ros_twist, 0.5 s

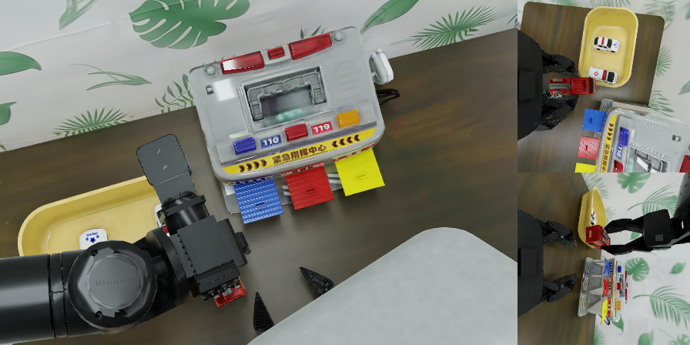R 185 14 58, 94 22 -25, 22 -97 -1, 65. L 239 93 111, 4 1 -100, 13 -99 0, 42. Camera 165 51 1013, 18 -6 -98, -29 -96 0

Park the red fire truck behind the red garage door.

right_twist: {linear: {x: 0.000, y: 0.020, z: -0.001}, angular: {x: 0.00, y: 0.00, z: 0.00}}
right_gripper: {position: 0.066}
left_twist: {linear: {x: -0.015, y: -0.028, z: -0.001}, angular: {x: 0.00, y: 0.00, z: 0.05}}
left_gripper: {position: 0.031}
